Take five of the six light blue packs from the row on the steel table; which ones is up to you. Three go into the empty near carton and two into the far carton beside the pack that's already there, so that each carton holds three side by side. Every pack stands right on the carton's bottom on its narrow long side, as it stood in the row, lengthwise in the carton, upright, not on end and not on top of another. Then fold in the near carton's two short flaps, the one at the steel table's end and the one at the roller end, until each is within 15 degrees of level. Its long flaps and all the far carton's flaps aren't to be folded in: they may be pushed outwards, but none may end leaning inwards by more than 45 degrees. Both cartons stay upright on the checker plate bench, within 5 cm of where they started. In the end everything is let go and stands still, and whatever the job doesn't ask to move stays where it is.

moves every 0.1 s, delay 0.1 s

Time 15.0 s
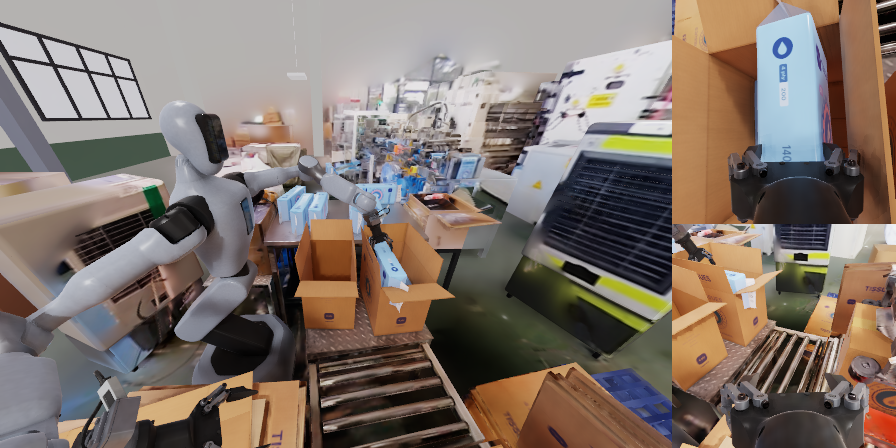C528 R465629292568560542553499415090e339599307 L562664461533593483406532489078e461566515

L513550507501499504490
L503555505500499504490
L496557503500499503490
L492553503500499504490
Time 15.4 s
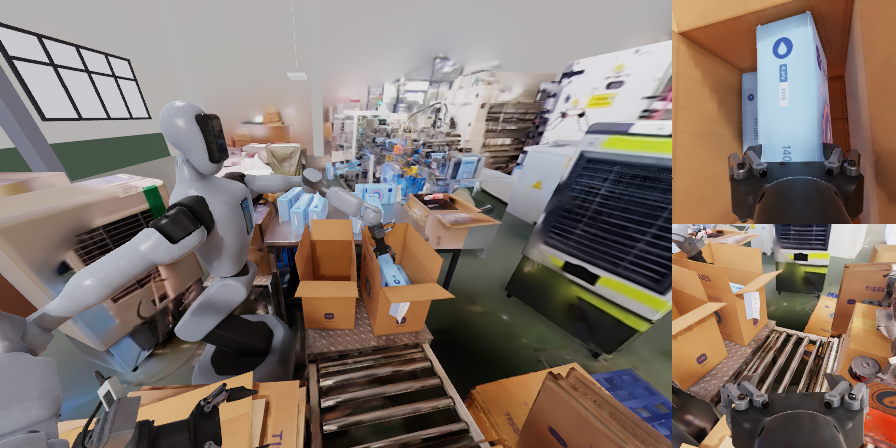C528 R465629292568560542553499415090e339599307 L566683461529594483405528488078e465579505

L492547501500500504490
L493542500500500505490
L493541502500499505490
L492537502500499504490
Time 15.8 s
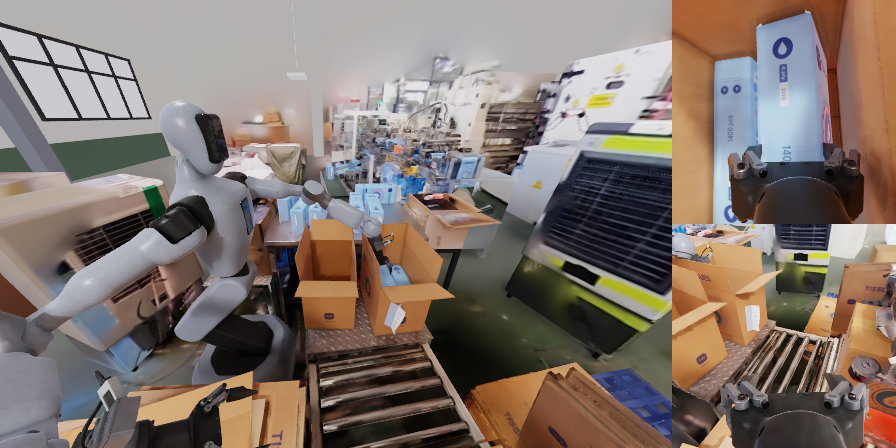C528 R465629292568560542553499415090e339599307 L563701461524595482403522489078e465591497

L489533503500499505490
L487527501500498504490
L485523500500498503490
L485521499500500503490
